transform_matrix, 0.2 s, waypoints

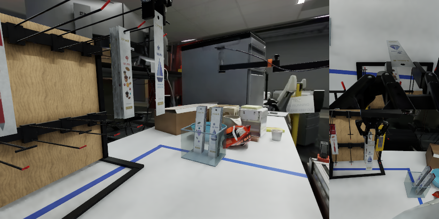R 378 138 395, -1 1 -100, -9 100 1, 33. Camera 191 398 267, 54 -83 -13, -84 -54 -2
matrix: -0.996 -0.092 -0.008 0.378 -0.092 0.996 0.010 0.138 0.007 0.011 -1.000 0.395; gripper: 0.033

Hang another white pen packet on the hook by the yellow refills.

matrix: -0.996 -0.089 -0.002 0.402 -0.089 0.996 0.005 0.140 0.002 0.005 -1.000 0.396; gripper: 0.001
